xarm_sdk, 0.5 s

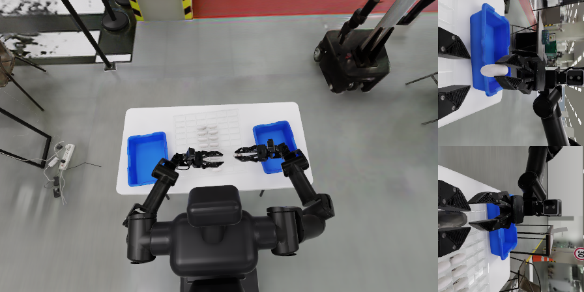R 393 -135 206, 5 97 -24, 100 -5 0, 22. L 385 -51 174, 6 -97 -23, -100 -6 -1, 36. Camera 6 -22 1328, 37 -2 -93, -5 -100 0
right.set_servo_cartesian([392.9, -135.5, 205.5, 179.2, -76.0, 87.6])
right.set_gripper_position(180)
left.set_servo_cartesian([384.5, -50.7, 174.5, -177.6, -76.6, -88.9])
left.set_gripper_position(300)

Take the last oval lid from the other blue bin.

right.set_servo_cartesian([384.9, -108.8, 204.6, 180.2, -83.8, 87.4])
right.set_gripper_position(94)
left.set_servo_cartesian([382.9, -67.1, 172.0, -175.4, -84.1, -91.0])
